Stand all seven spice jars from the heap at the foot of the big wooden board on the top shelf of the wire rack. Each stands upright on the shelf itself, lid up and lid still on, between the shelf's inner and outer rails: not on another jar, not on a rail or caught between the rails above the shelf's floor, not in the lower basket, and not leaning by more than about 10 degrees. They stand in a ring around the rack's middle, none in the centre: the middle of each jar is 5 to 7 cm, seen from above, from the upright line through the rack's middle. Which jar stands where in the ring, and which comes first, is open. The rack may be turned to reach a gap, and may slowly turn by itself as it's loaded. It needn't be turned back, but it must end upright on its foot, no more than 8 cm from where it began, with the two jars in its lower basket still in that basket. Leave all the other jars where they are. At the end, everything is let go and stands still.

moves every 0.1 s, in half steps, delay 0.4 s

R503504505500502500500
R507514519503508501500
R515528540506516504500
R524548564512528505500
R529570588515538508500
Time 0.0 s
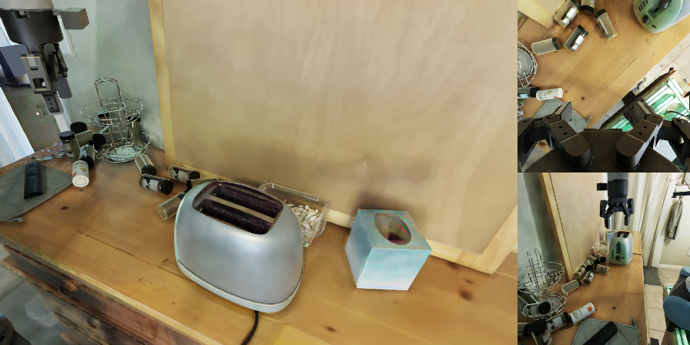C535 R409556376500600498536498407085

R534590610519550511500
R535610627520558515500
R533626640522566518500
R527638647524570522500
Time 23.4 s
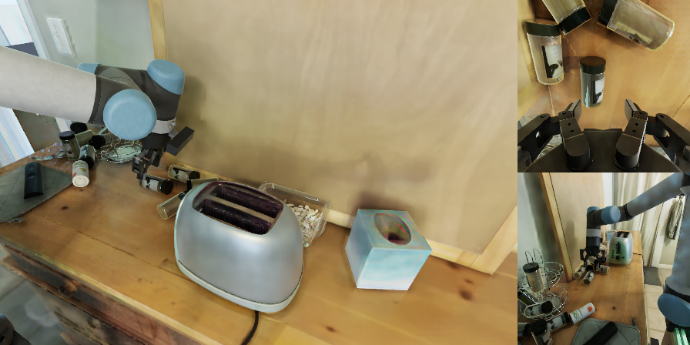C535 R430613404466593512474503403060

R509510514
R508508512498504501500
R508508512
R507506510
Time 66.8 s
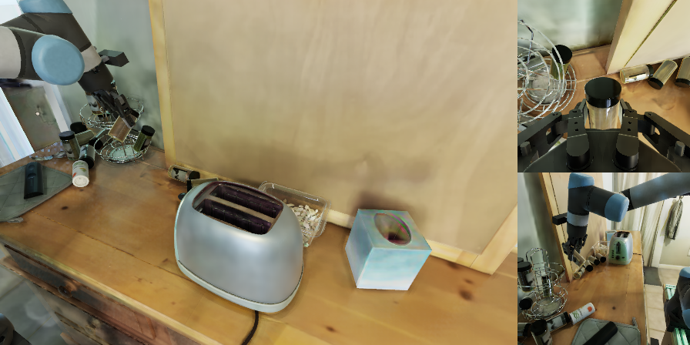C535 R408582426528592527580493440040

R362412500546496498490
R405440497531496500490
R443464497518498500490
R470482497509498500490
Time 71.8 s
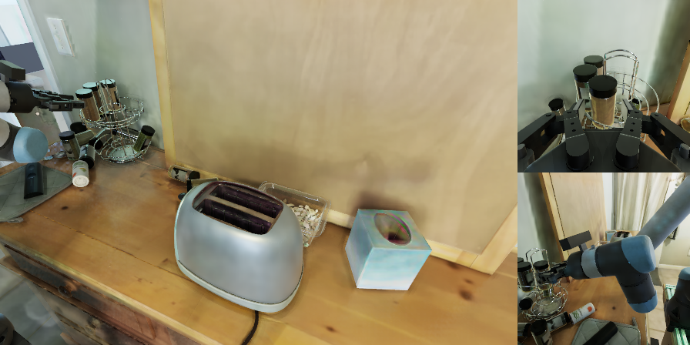C535 R372578439548535581586502449051

R474486459465454466500
R476486460465452466500
R476486460468454467500
R482490469473464473500
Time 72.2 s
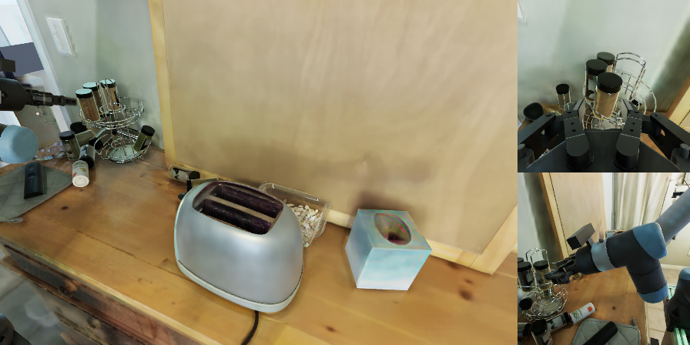C535 R368576435538540583593485465051

R483490470477466476500
R484492472478470477500
R485492474478470477500
R486492476479472479500
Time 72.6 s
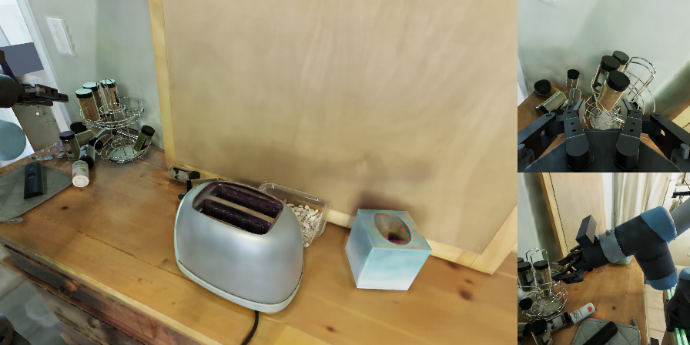C535 R365574430528547584594468487051

R487492477479472479500
R488490479480474481500
R490488480482476482500
R493490486487482486500
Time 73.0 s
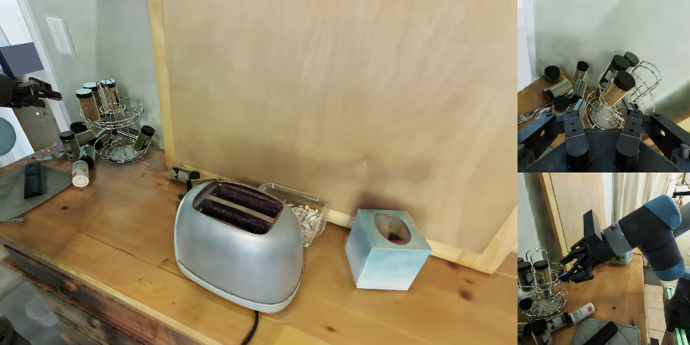C535 R363574427522552582591459502051

R493484486483476484500
R493478486479470479500
R495468489473464473500
R496460491469458468500
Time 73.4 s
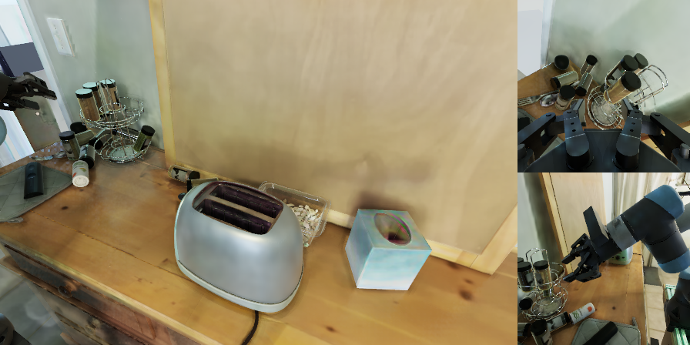C535 R362573424518558580587452515051

R497466495477466476500
R500474496485476483500
R501482497491486491500
R502488499496494495500
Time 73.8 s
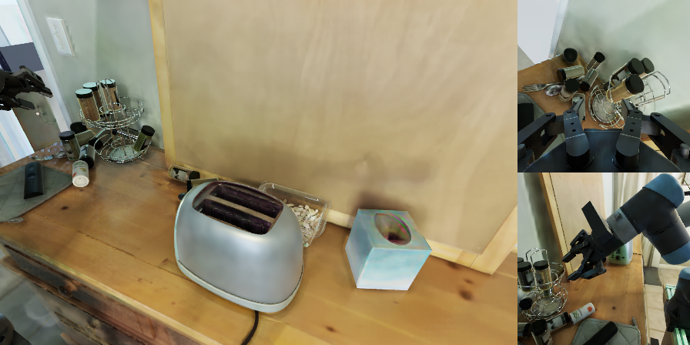C535 R361571423514562577581448528051

R503492501
R503492501
R503494501
R503496501
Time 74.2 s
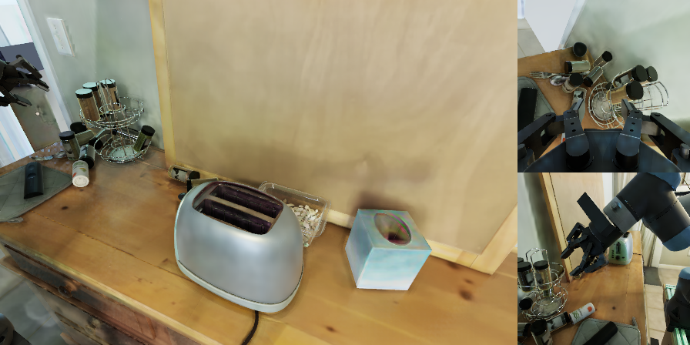C535 R360569422511567573572444541051

hold
hold
hold
hold
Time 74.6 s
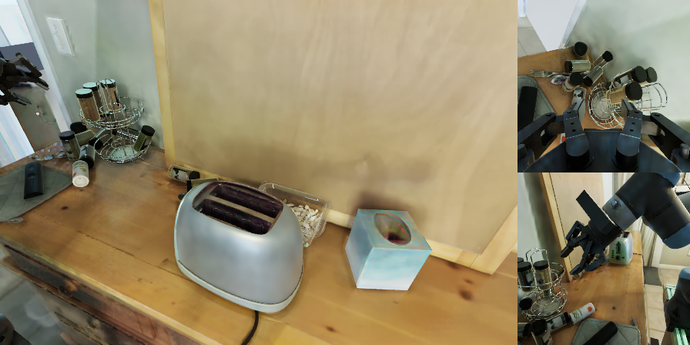C535 R360568422511568573571444542051

R503502501
R511506504498498496500
R525514510496496493500
R543522515492494488500
R563530520487490482500
R584540526483488479500
R603546528479484475500
R621554530475482472500
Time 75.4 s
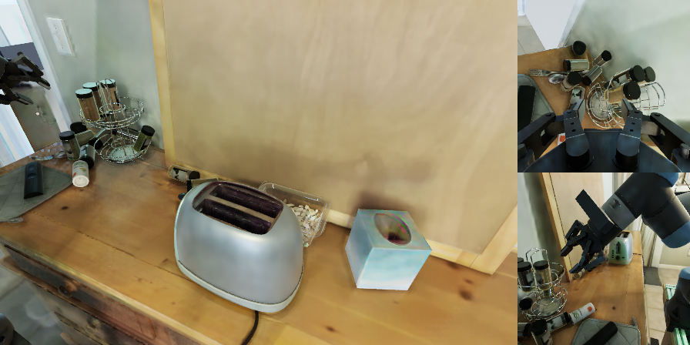C535 R362568423511568572570443543051

R637562526473478471500
R652568524470476470500
R666572517470474470500
R676576510468470471500
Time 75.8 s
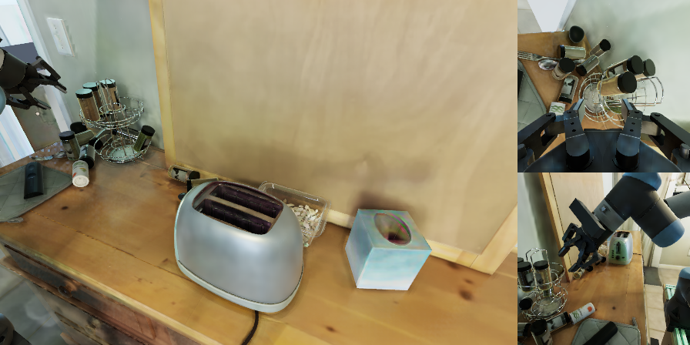C535 R371572426514571569563440549051

R684580499467468474500
R691582489468466476500
R693584480469466477500
R694586468471466481500
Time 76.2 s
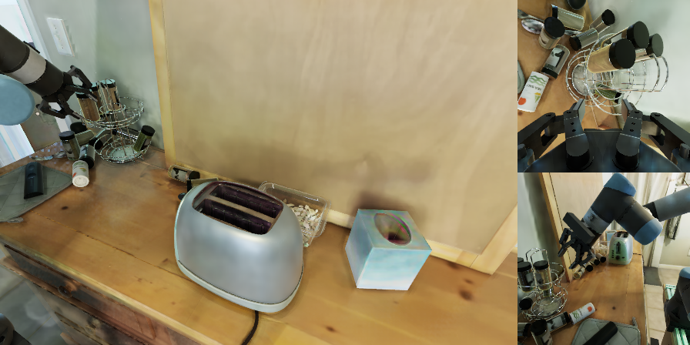C535 R391580429518578560549440563051

R691586458472464483500
R687584449473464486500
R679582442476464487500
R667578436478466491500
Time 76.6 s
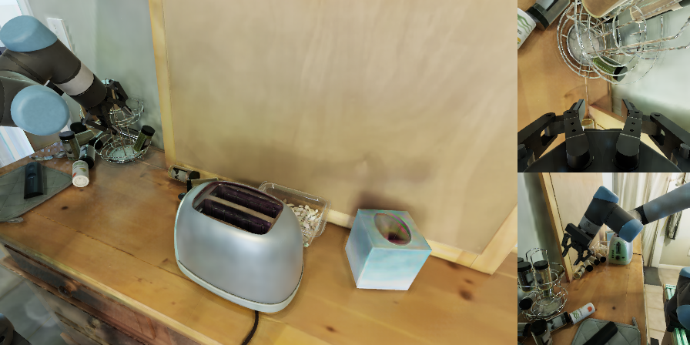C535 R414590428519583552533445576051

R655574434480468492500
R640570432484470494500
R625564432487472495500
R609556436489476496500
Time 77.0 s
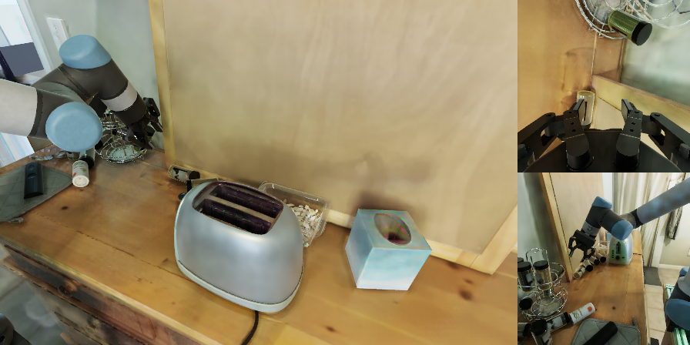C535 R437599422517587546518452586051

R591548445492480497500
R571540454495484498500
R550530467497488499500
R532520478497492499500
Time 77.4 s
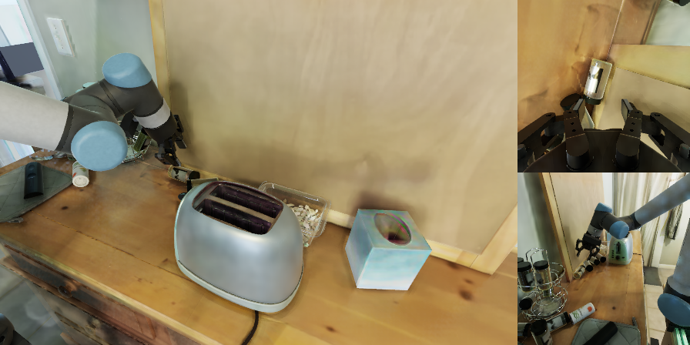C535 R451606415514590542507457590051

R516512488
R508508494
R503506496
R502504499
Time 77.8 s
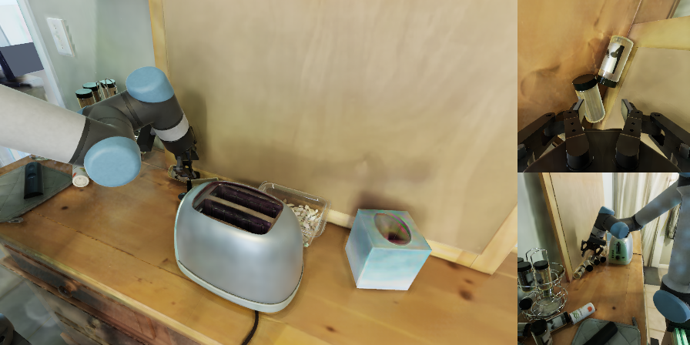C535 R461611408513591541500459591051

hold
hold
hold
hold
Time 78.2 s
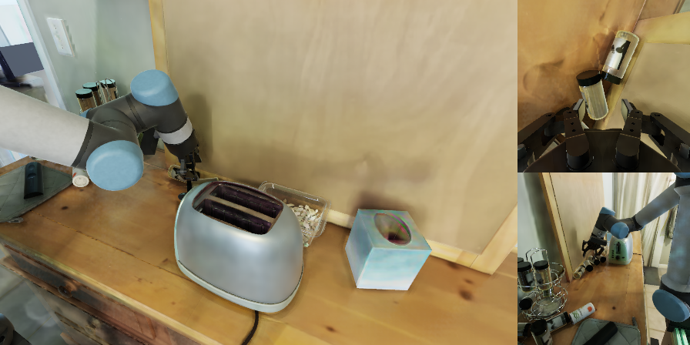C535 R463612408512591540498460591051

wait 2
R504508498496494495500
R508516498490486489500
R514524497486480485500
R516528497482474482500
R517532498481474480500
R515534499482474482500
R512536503487480486500
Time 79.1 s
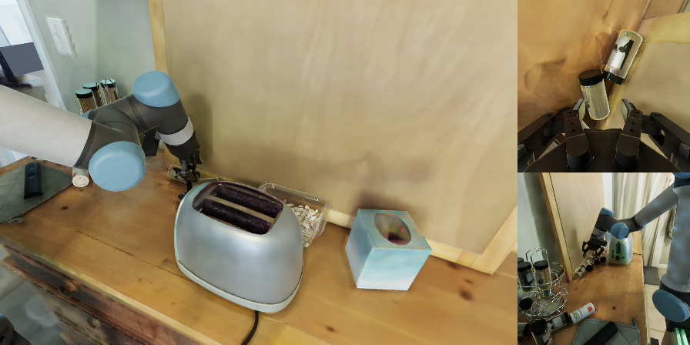C535 R463614407513591538495462592051

R507536505491486491500
R504534507495492494500
R500530509498496496500
R498528510
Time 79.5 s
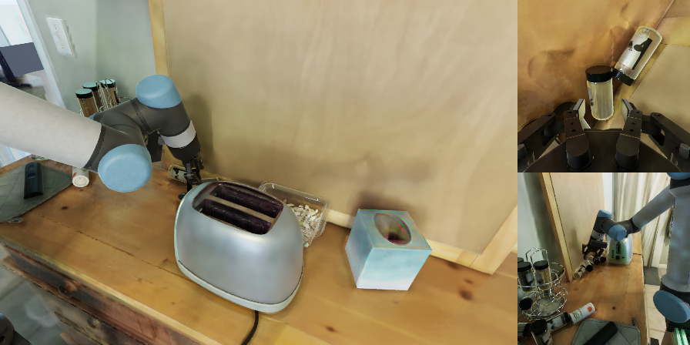C535 R465617407516593533484469594051

R495528509
R495528507
R495528507
R495526507
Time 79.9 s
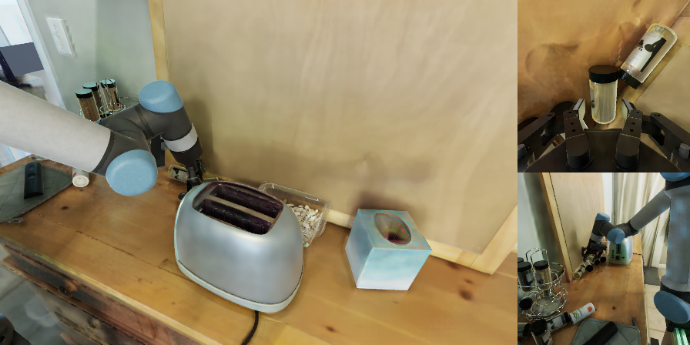C535 R466621408517593531479472594051

R495526507
R494524505
R494522505
R494520505
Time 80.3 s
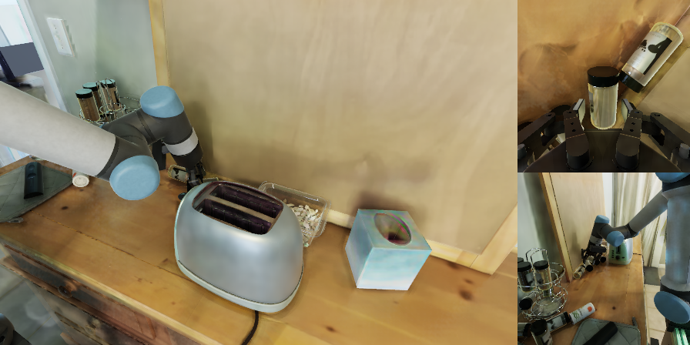C535 R466624409518593532479472594051

R493518504
R495516503
R495512503
R495510503500500500460
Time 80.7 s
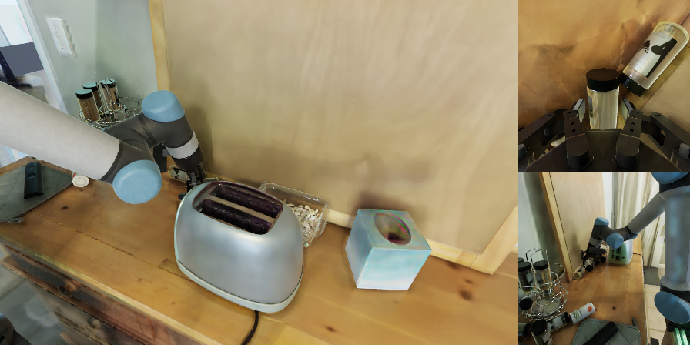C535 R466626409518593532479472594051

R494508501500500500460
R496506500500500500460
R496504500
R495502498500500500460
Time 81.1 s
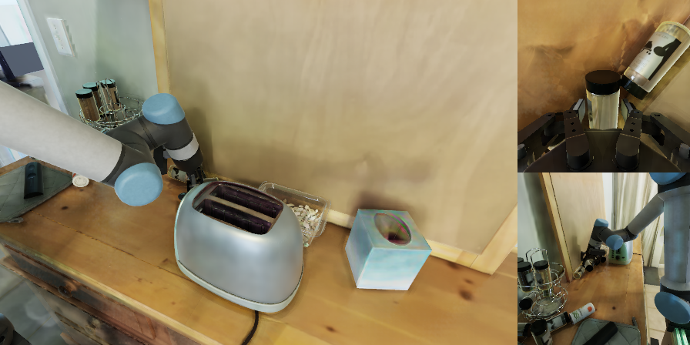C535 R466628410518593532479472594051

R493500499500500500460
R493500499500500500460
R493500499
R495500498
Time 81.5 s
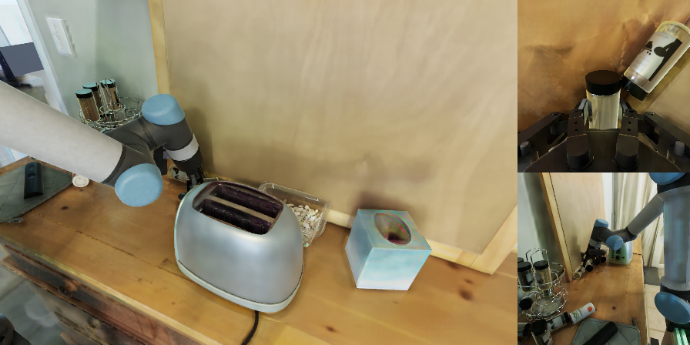C535 R466628410518593532479472594040

R495500498
R496500500
hold
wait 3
R501490497
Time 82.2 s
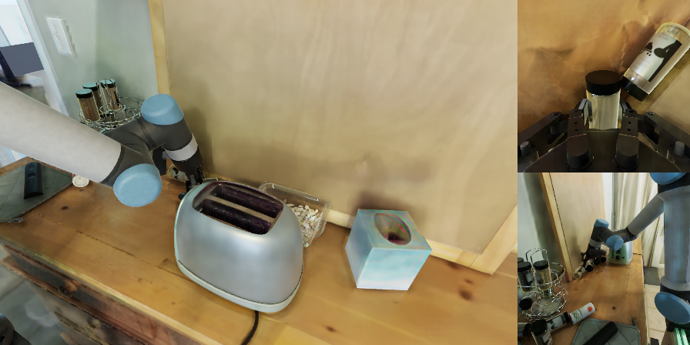C535 R465628410518593532479472594040

R504478494
R504468489
R505460488
R507454488
R507450488
R507448488
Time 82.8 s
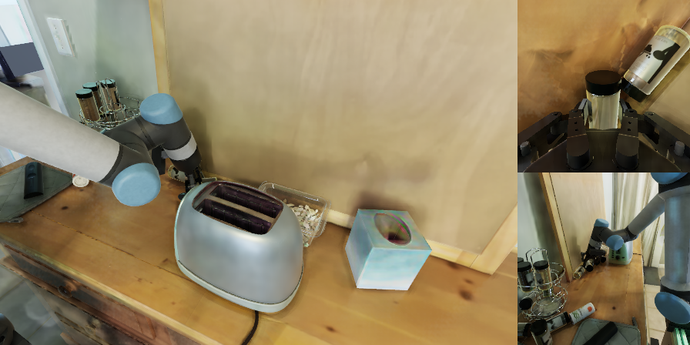C535 R465627409517593532479472594040

R507448488
R506448486503516505490
R506448486505530511490
R504448485510544515490
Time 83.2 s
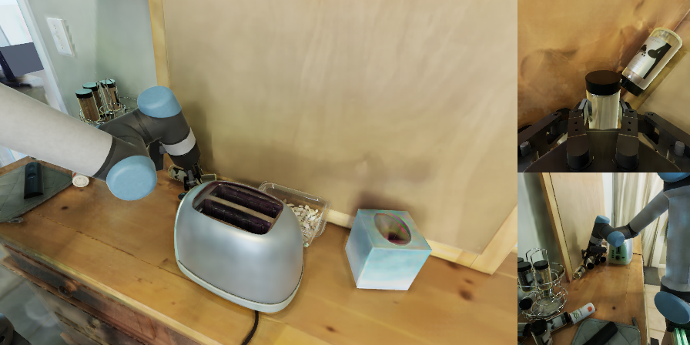C535 R465622408517593531479472594040

R502448486511554517490
R504458489509544514490
R505470493507532510490
R505480496504520505490
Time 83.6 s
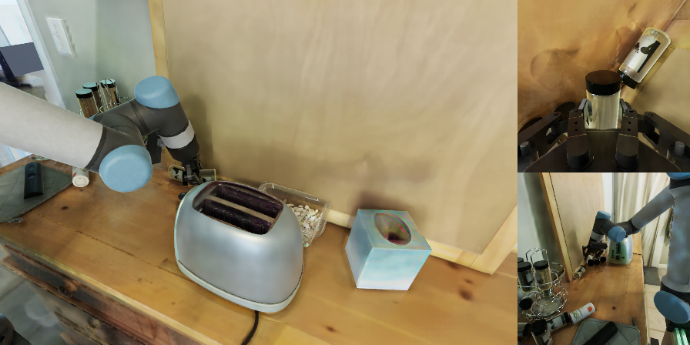C535 R465617406517594531486471595040

R505486497503510501490
R506490499
R506492499
R506494499
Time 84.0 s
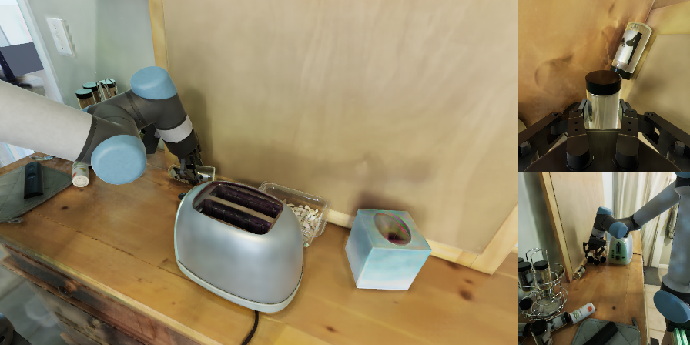C535 R464613405517593531503468595040

R506496499
R504498500
hold
hold
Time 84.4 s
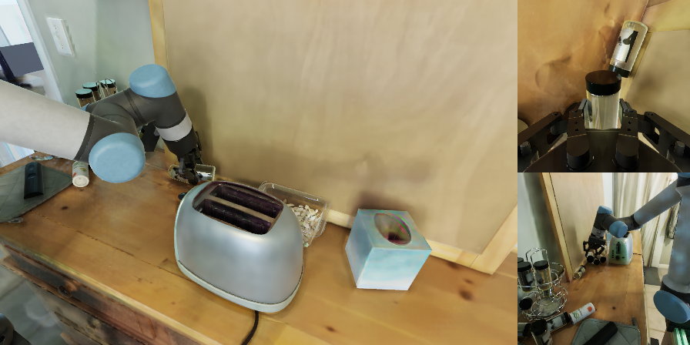C535 R464612405517593531506467594040

hold
hold
R496500502501500502490
R488496508504504505490
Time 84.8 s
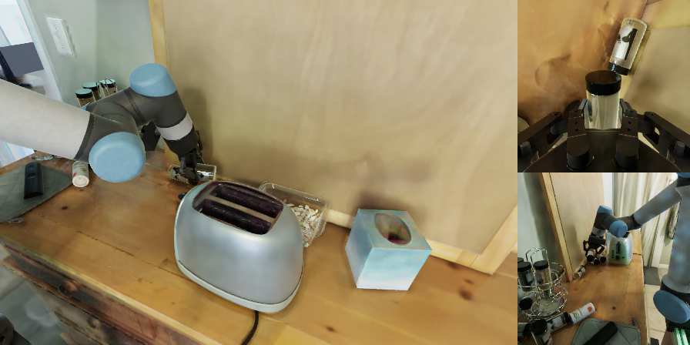C535 R465611405518593532506467594040

R474492515511510508490
R459484525518518514490
R439476534526524521490
R421468543533530526490
R403458552538536533490
R388450557542540540490
R373442559545542547490
R361436561549544554490
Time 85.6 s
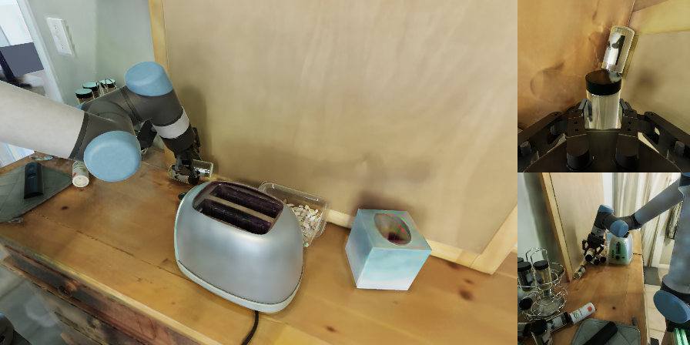C535 R460609408515591538516460590040

R351430559549544560490
R342426555548544568490
R336422551547542573490
R332418544545538578490
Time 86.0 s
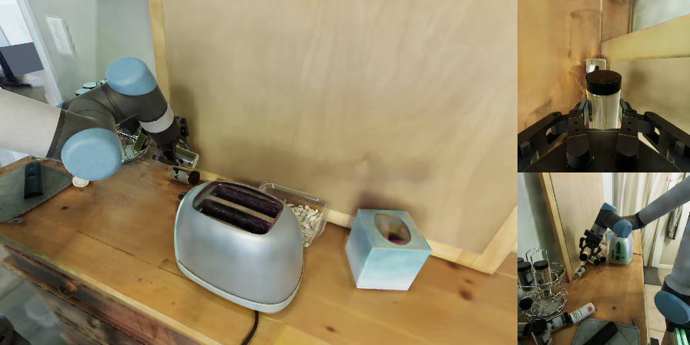C535 R448602415508585552537449577040

R331418536541534580490
R333418528538530582490
R338420519533524582490
R346422513528520580490
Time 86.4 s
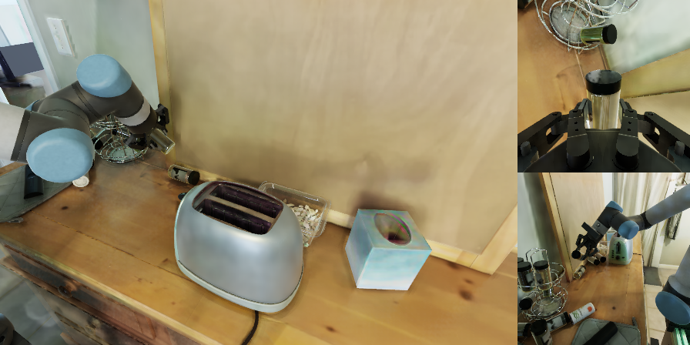C535 R430593422498573568564449557040

R354428507524516577490
R367434500522512572490
R380442496516508565490
R397452494514506556490
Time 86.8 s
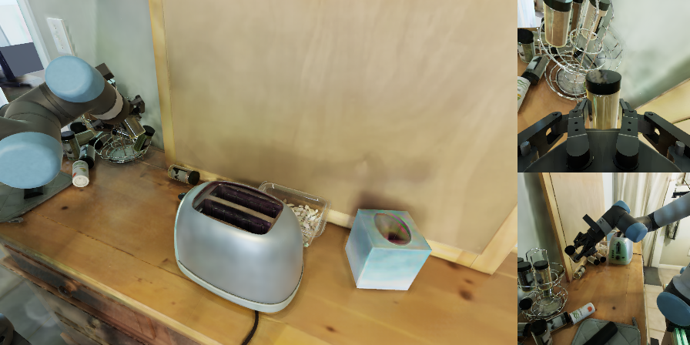C535 R413584425486561578583464543040

R417462494508504545490
R439474494507502532490
R460484495503500521490
R474494497502500513490
